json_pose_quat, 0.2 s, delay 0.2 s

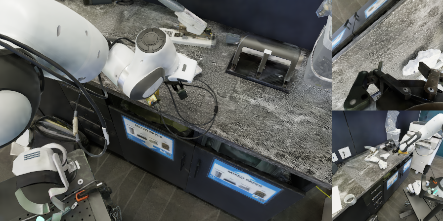R 595 281 96, 38 25 -89, 0 96 26, 85. Camera 284 -221 757, 27 51 -81, 88 -47 0
{"arm": {"position": [0.595, 0.281, 0.096], "rotation": [0.192, 0.023, 0.972, 0.131], "gripper": 0.085}}

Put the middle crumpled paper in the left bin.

{"arm": {"position": [0.600, 0.333, 0.107], "rotation": [0.180, 0.058, 0.975, 0.118]}}
